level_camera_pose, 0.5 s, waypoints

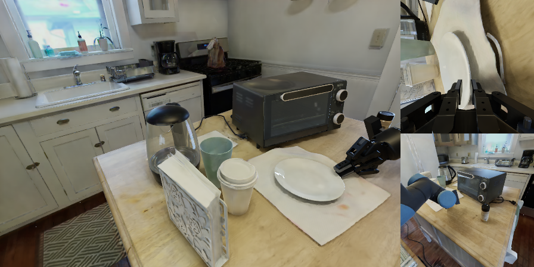R 374 363 429, -85 51 -7, 51 86 4, 15. Camera 400, -3 47 88, 100 6 0
R593591357415551493551586504015

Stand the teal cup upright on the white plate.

R595579358437578493577563512029
